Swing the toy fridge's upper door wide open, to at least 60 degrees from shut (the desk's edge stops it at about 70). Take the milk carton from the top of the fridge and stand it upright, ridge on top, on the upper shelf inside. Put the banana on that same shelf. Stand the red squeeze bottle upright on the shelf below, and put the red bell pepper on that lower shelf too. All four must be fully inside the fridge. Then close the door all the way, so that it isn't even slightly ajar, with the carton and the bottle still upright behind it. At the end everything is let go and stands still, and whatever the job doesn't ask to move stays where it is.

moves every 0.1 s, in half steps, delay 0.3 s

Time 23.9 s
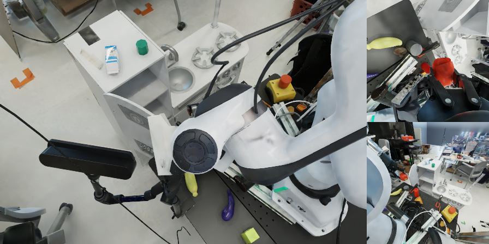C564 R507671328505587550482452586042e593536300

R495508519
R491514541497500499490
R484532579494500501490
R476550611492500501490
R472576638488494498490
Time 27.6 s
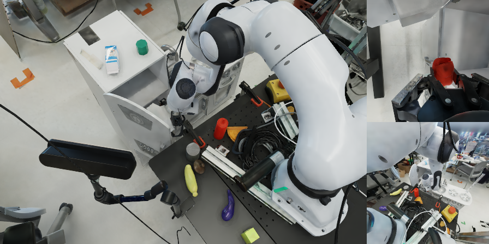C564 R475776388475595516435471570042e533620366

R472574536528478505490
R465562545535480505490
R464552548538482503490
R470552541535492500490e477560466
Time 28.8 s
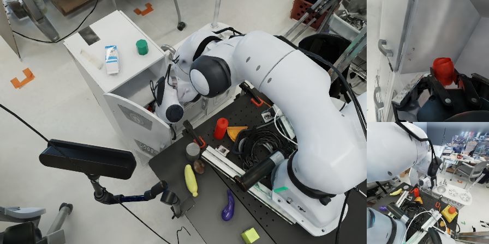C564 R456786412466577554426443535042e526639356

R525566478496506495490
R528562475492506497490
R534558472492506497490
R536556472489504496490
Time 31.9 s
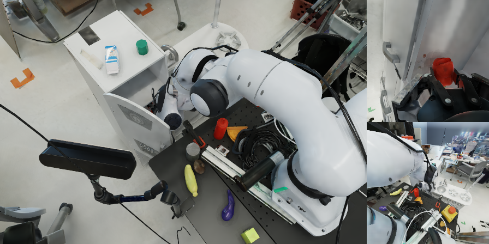C564 R459795411471578555427444539042e526650351

R498500501501500502528
R497500499501500502515
hold
hold
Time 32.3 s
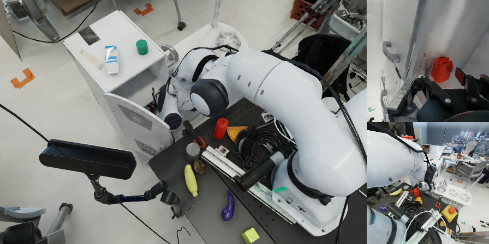C564 R460795412471578556427444539076e526650351

hold
hold
hold
hold
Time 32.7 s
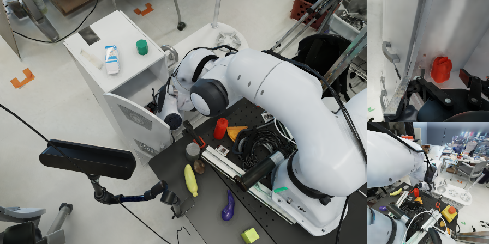C564 R459795411470578556427444539078e526650351

hold
hold
R507498497499500498500
R515494494496500495500
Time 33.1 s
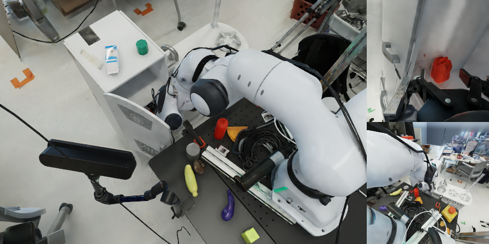C564 R459796411470578556427444539078e526649352

R523490488493500494500
R529484487492500492500
R535478485490502491500
R539476483487502490500e480446509
R543474479484502489500e479442507
R545472474482504488500
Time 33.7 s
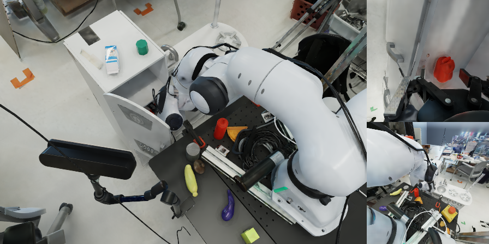C564 R462795409472579554426446540078e526647352

R543470468482506488500
R543470464482506488500
R545468459479508487500
R546466456477508488500
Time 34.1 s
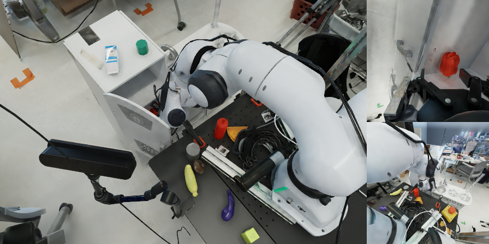C564 R468793406476584548424452545078e524640354

R548462453475510487500
R547458452475510487500e466440482
R543452453476514489500e461440475
R538448457478516490500
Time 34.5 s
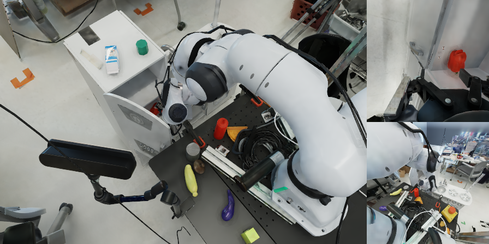C564 R474790400481590540425461553078e522634355

R529442461482520493500
R525438463483522496500
R525430467484526498500
R527424471485530500500
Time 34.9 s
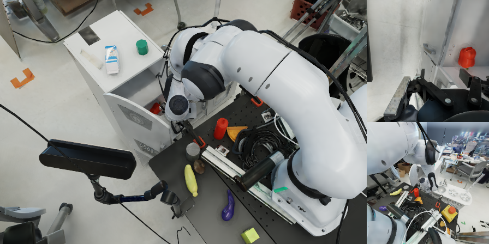C564 R481785394489595530428472563078e519627354

R525414476487534501500
R522408480488536503500
R519400483491540504500
R518394486493542505500
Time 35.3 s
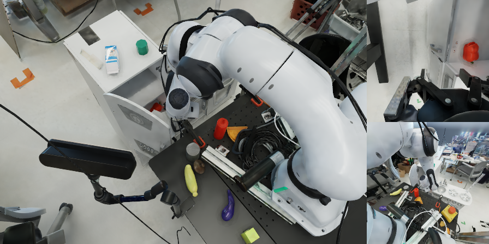C564 R486778389493597524437477574078e517618352

R518388490494544507500
R516384491496546506500
R515378496497550508500e485398445
R514376498497550508500
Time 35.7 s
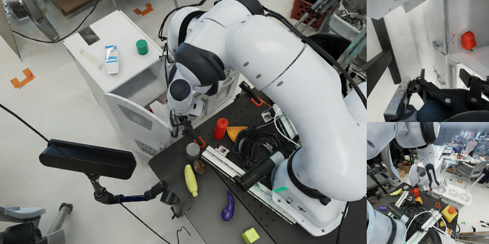C564 R490766387495598521453480586078e517605350

R508376499499552509500
R504378500500552511500e459434400
R500384500502552510500e469442407
R497388499500552511500
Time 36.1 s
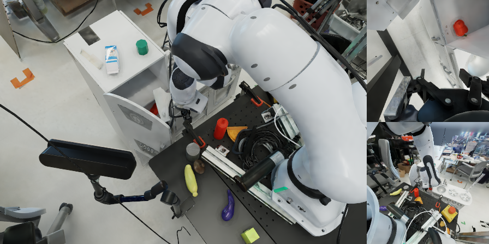C564 R495750386498598518477482596078e514593343

R501390497498552512495
R506390498497552512495e501444447
R508388492494554511493e511440454
R509386485492556512500
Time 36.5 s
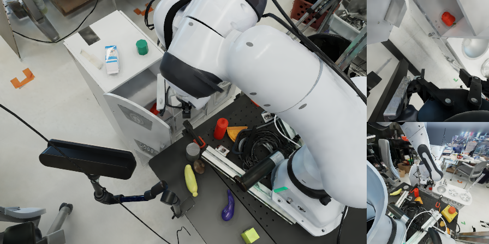C564 R499735385500598518506482598078e510585332

R502388480492554512500
R499394472491550510500
R492402460490544507495e535430476
R482406453491540504495
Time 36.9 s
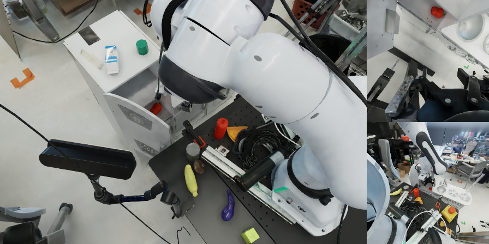C564 R504721383502599514536487592071e511579326

R470400445492536501491
R461396440491534499500
R470388426500538500493e588400493
R470408450503532503500e570422492
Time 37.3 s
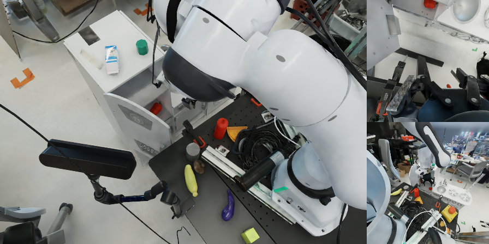C564 R509710374508599507556489582066e516570323

R473426472505522507500e551444487
R477448486503512507500
R488470498
R493482505
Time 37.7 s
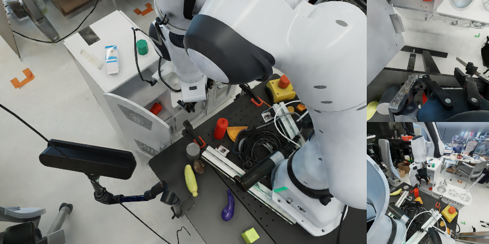C564 R507700365511599506568488572059e523561322

R492488508
R488488512
R487488510
R487488510
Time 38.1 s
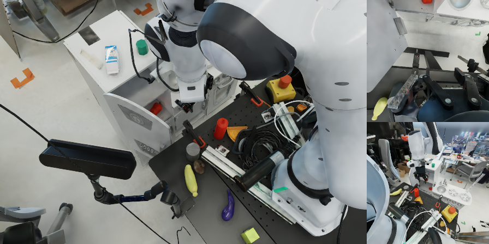C564 R507698363510599506569489571059e526558321

R488490507
R491492504
R496496500
hold
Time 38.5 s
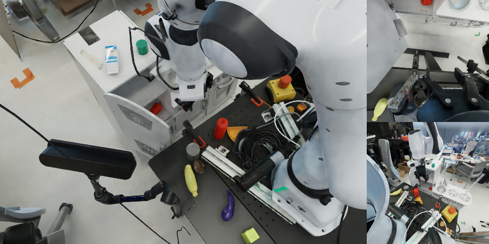C564 R506697365509599507570489571059e526557321

hold
R501504497
R501504497
R501504497
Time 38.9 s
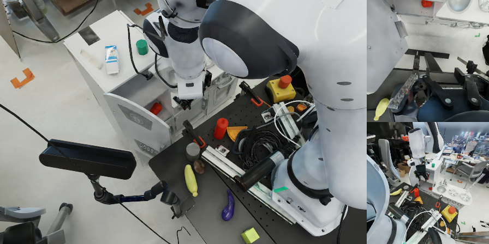C564 R505696365508599506570490571059e527557321

R501504497
R501504497
R501504497
R501504497
R506500493498500505500
R510498489496498511500
R516492476494498522500
R515486465493496535500
R513476453496498545500
R509464444500498550500e651414507
R501458436506502545500e649416486
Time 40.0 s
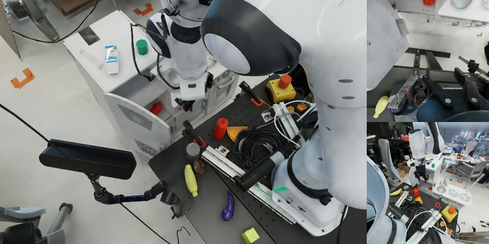C564 R507697362505600503569494573059e531555323

R496460430513502540500
R486466428515504530500
R484472433516504522500
R494480455514506513500
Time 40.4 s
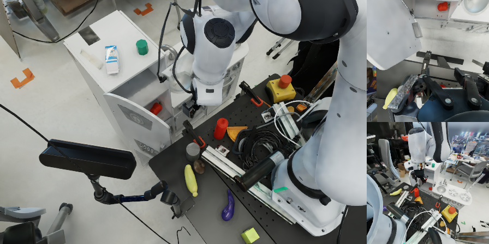C564 R506695353483599500568511573059e545547325

R494484470513506510500
R497488484511506506500
R501490493511506504500
R498490486512506503500
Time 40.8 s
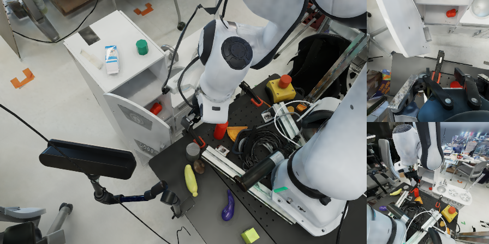C564 R502692343474597504568515572059e556541322

R489490474514508503500
R482490464514510503500
R480488459515514500500
R483488460514514498500
